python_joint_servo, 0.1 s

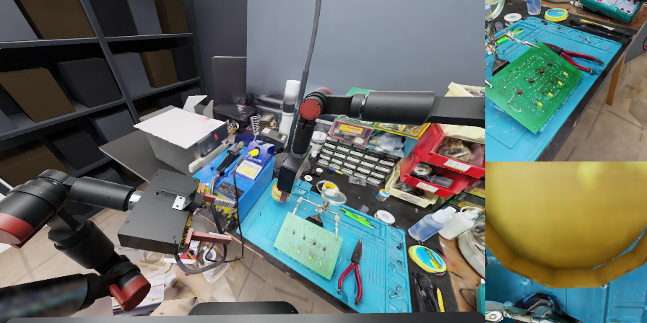R joints 21 89 -25 -61 120 80 -3, 477 -155 88, 1 1 -100, 83 -56 0, 69. L joints -116 -105 122 -148 -58 106 1, 285 35 230, -5 -95 -32, -100 5 1, 70. Torso joints 495. Base. Camera 107 3 530, 77 -1 -64, -1 -100 0
right.servo_j([0.361, 1.560, -0.436, -1.061, 2.099, 1.390, -0.050])
right.gripper.move(0.069)
left.servo_j([-2.027, -1.829, 2.123, -2.577, -1.012, 1.844, 0.009])
left.gripper.move(0.070)
torso.move(0.495)
base.move(0.000, 0.000, 0.000)

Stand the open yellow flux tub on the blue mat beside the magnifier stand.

right.servo_j([0.309, 1.567, -0.461, -1.073, 2.070, 1.333, -0.037])
right.gripper.move(0.028)
left.servo_j([-2.075, -1.790, 2.038, -2.590, -1.113, 1.864, -0.024])
